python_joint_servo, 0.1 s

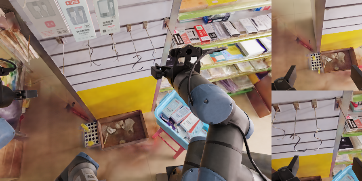R joints -28 -49 -112 -76 48 48, 406 -200 1371, 79 4 -61, 2 -100 -5, 88. L joints -44 -55 -110 -84 70 41, 380 369 1278, 48 0 -88, 1 -100 1, 88. Camera 55 -48 1869, 46 -4 -89, -9 -100 0
right.servo_j([-0.495, -0.851, -1.951, -1.320, 0.830, 0.835])
right.gripper.move(0.088)
left.servo_j([-0.775, -0.951, -1.924, -1.466, 1.220, 0.708])
left.gripper.move(0.088)

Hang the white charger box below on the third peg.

right.servo_j([-0.713, -0.830, -2.041, -1.276, 0.999, 0.785])
right.gripper.move(0.087)
